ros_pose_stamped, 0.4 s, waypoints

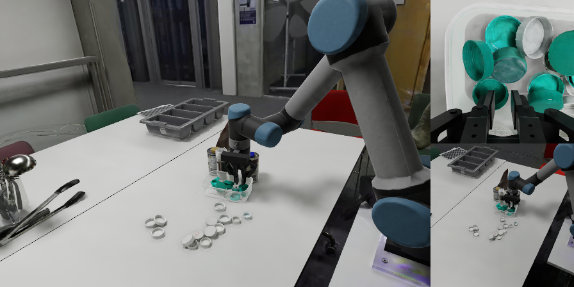R 564 -23 47, 7 -8 -99, 96 28 4, 17. Camera 69 754 617, 56 -72 -41, -80 -59 -6
pose: {position: {x: 0.5639, y: -0.0230, z: 0.0471}, orientation: {x: 0.598, y: 0.800, z: -0.013, w: 0.053}}
gripper: {position: 0.0173}

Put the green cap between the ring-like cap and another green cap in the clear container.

pose: {position: {x: 0.5642, y: -0.0044, z: 0.1402}, orientation: {x: 0.597, y: 0.800, z: -0.012, w: 0.055}}
